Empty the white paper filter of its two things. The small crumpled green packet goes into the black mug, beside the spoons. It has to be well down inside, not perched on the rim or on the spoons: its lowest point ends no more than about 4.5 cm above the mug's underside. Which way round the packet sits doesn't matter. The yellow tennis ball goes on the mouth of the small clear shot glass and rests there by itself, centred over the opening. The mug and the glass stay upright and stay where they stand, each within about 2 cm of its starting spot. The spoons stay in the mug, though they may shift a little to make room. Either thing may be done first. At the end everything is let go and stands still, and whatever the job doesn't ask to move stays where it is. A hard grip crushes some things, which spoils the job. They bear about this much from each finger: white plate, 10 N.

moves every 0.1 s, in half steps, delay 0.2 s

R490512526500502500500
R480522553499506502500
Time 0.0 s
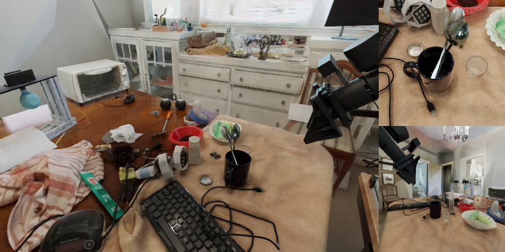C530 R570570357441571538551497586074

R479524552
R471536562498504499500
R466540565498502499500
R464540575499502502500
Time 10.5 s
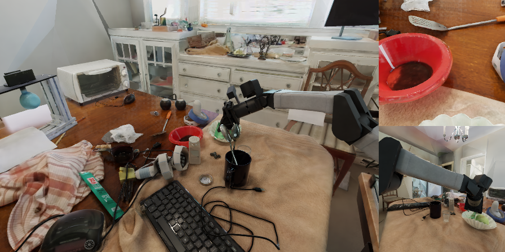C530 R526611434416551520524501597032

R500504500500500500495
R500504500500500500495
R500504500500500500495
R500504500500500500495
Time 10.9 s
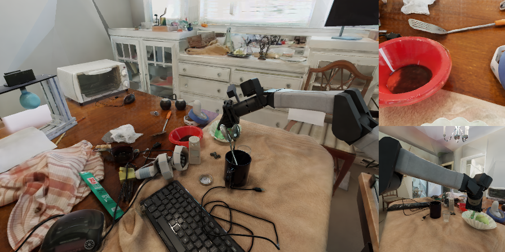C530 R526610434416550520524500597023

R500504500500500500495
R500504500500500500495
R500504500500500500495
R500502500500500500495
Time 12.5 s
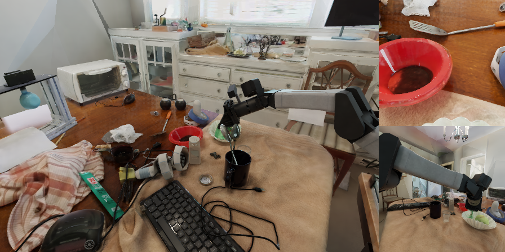C530 R526609433415549520524501597001

R505328491512496522500
R525340472512494522500
R544346450510494524500
R559372434510494524500
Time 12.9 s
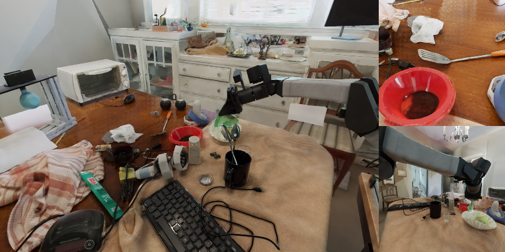C530 R526590432411540522523498597001

R554384437513494527500
R548404441515492527500
R530426461514494523500
R531436457513494520500
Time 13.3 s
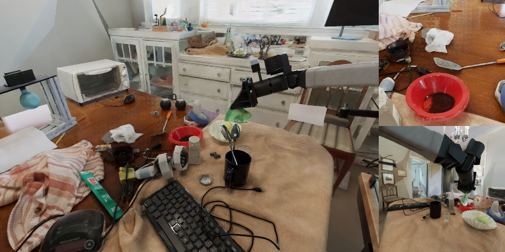C530 R537579419409535520522501598001

R537438450512494522500
R548438437512492522500
R536430454515492521500
R529426452516490523500
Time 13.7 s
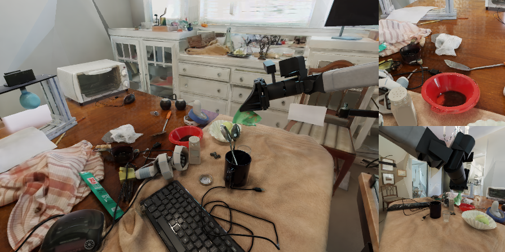C530 R544579410407531519521502598001

R523430442516486525500
R529442421511482526500
R521446442510484522500
R505444439510478524500
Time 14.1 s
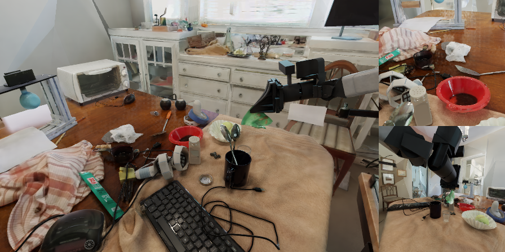C530 R549575402404524517518500598000

R493446431511472526500
R489454422509470526500
R475458416507464527500
R458456415508460531500
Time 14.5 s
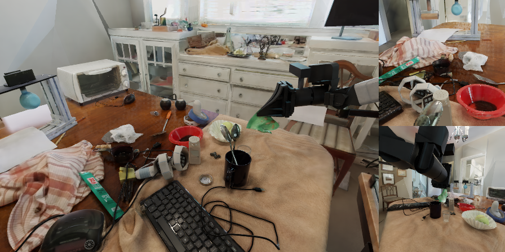C530 R551573391401515508508501600000

R455454424508464529500
R444468434506466529500
R435486446502470528500
R431504451499472525500
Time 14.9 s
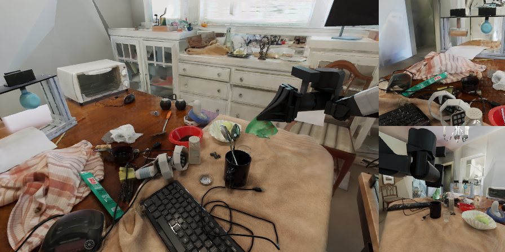C530 R546568379400502493493499600000

R431510457498476522500
R438500469500482521500
R445488480504486522500
R451478488505488520500
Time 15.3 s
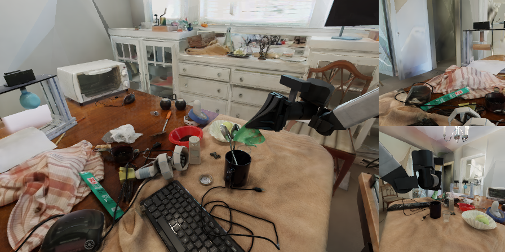C530 R537572373402494482482502598000

R461472497507492519500
R471480500506494516500
R476490503505498512500
R480500505504498509500
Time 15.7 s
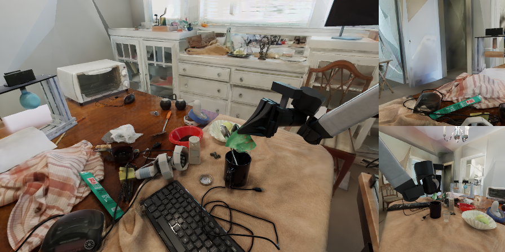C530 R531573369404487476476500597000

R480500505504498507500
R480500505504500507500
R480502505504500507500
R480500505504500507500
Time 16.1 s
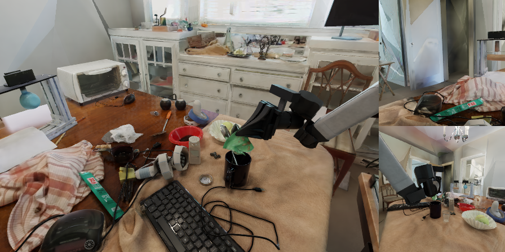C530 R530576369404486475475500597000

R481498507503500505500
R483494508
R485488508503500505500
R485488508503500505500
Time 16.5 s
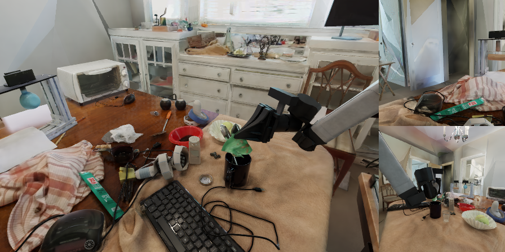C530 R529577368404486475475500597000

R485488508503500505500
R488492507
R493496502
hold
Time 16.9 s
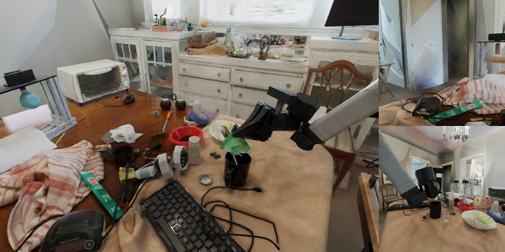C530 R528576369405484475475498597000

hold
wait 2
R499522502
R498544499
R500552500
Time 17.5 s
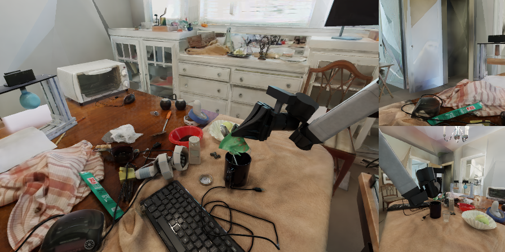C530 R527576369405484475475498597000

R501548498
R505532497
R509524496
R515528498501500496500
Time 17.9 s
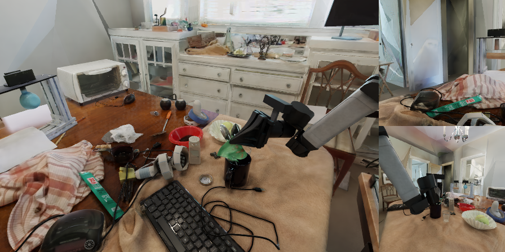C530 R527583370405483475475498597000

R521532500498500493500
R527536502497500489500
R532540499497498489500
R535546502499498483500
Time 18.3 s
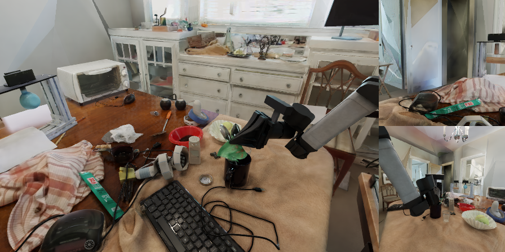C530 R527583370405482475475496597000

R539544503502498480500
R537544502503498476500
R535540500503496474500
R532528497505496474500
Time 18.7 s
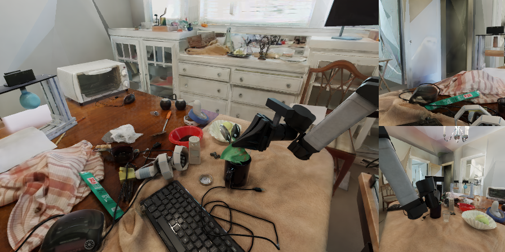C530 R530588371404486476476497597000

R531526494502496478500
R535530494500496477500
R537532494498496477500
R539534495497496474500
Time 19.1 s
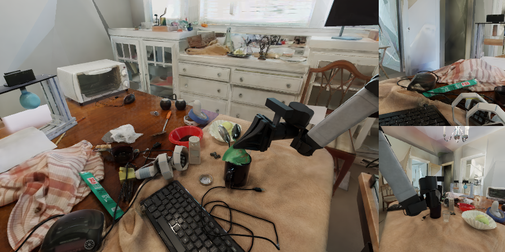C530 R531590372403493476476494597000

R537534494497496476500
R534530491495496480500
R532528491494496484500
R530526490492498485500
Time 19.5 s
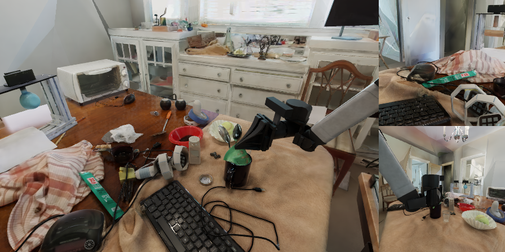C530 R532591373403500475475493597000

R528522491491498487500
R528520491491498487500
R527520493491500487500
R525520493491500489500
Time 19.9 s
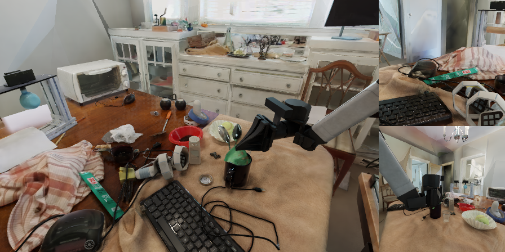C530 R533592372403502474474493596000

R519520493493500490500
R510518493492498491500
R505514491493498494500
R502510494495498496500
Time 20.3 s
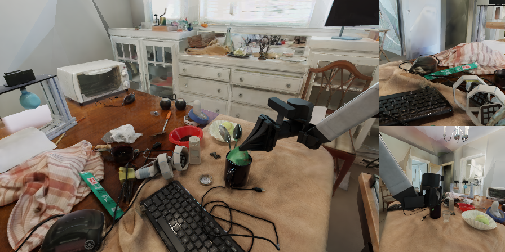C530 R536593372403505475475495597000

R499504498
R496496501
R495494503
R495492503
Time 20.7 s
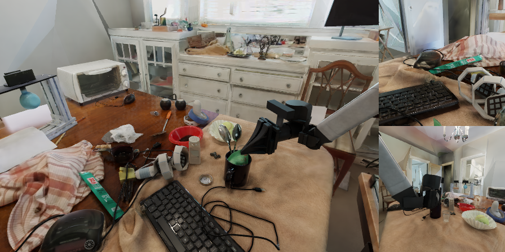C530 R537595371404507474474499596000

R495494503
R495494503
R495492503
R495494503
R495494503
R495494503
R495494503503500503525
R495494503503500503525
R498496501501500502516
hold
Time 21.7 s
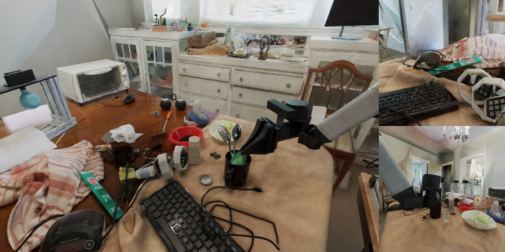C530 R536595371404506474474498596028

hold
hold
R499504502
R517490507
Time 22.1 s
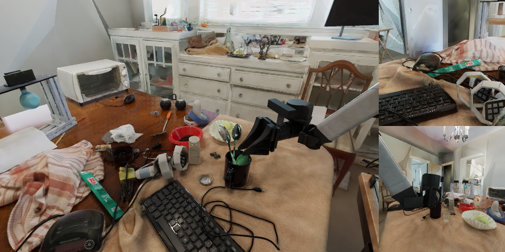C530 R536594371404505474474497596026

R534474512
R554460522500508492500
R566446530502516486500
R565444527506524479500
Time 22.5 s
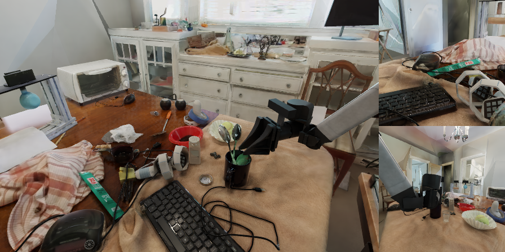C530 R539594374403506476475498597026

R557460525508530473500
R552488528504536466500
R553504534501540461500
R552504544502544459500
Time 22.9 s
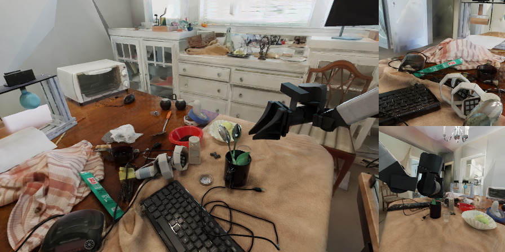C530 R545584379402513487486494599026

R552494551505546460500
R549490552507546462500
R547492553507546462500
R544500555505548462540
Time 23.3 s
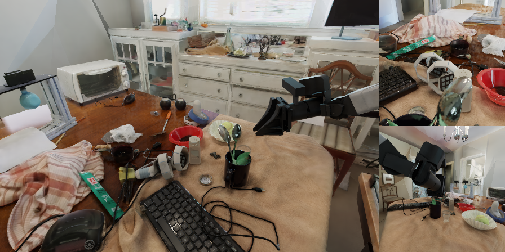C530 R549584387405529507506494600026

R541504554502548463540
R538510557502548465534
R530516555500548465513
R523530557496548465500
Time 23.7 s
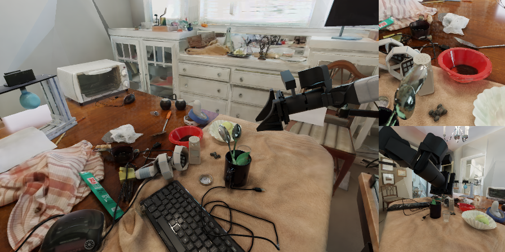C530 R553584397413540527525490596065

R520548560491550466500
R522562559487552465500
R524562555487550467500
R525546536489540474500
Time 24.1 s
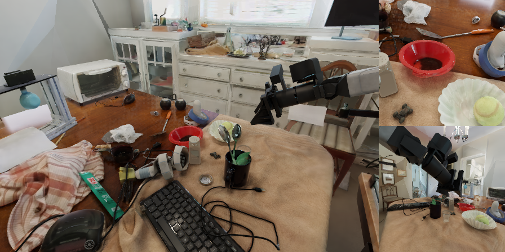C530 R552586410427549547545483587073

R525536530490534476500
R524530524492532479500
R518530524491528481500
R516532515491524481500
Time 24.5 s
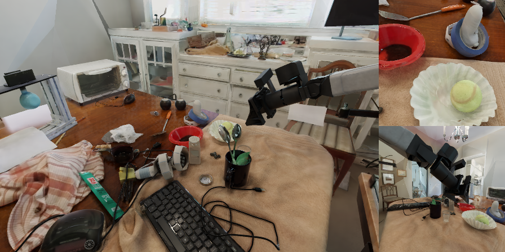C530 R553590417439556557557481580073

R518530503490518483500
R519528499490516485500
R517526499490516485500
R515524504492516485500
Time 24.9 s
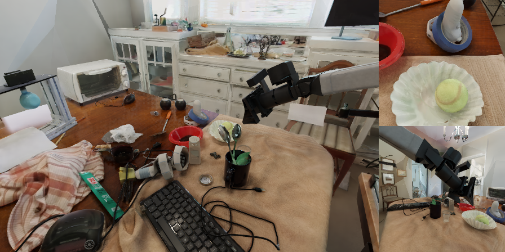C530 R553592422449559563565478573073

R513524504492514485500
R515526500492514485500
R516524494491510487500
R515522490491506487500
